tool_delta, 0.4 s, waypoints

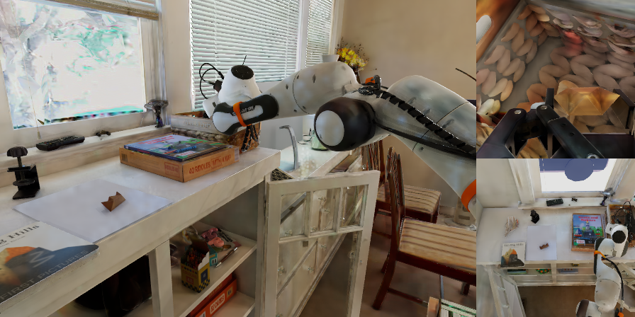R -82 247 1183, -27 68 68, 92 40 -3, 62. Camera 303, 0 29 96, 100 0 0

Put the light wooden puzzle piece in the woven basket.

R498500498500499500460
